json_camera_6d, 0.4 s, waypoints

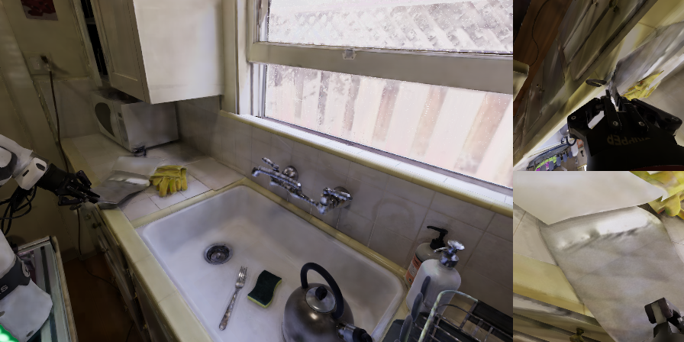R -560 94 852, 52 54 66, 2 -79 62, 9. Camera 559, 2 -88 -47
{"arm": {"position": [-0.560, 0.094, 0.852], "rotation": [-0.853, 0.307, 0.422, 0.023, -0.786, 0.618], "gripper": 0.009}}

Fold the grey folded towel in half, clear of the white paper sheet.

{"arm": {"position": [-0.513, 0.096, 0.802], "rotation": [-0.867, 0.486, 0.110, -0.175, -0.505, 0.845], "gripper": 0.000}}
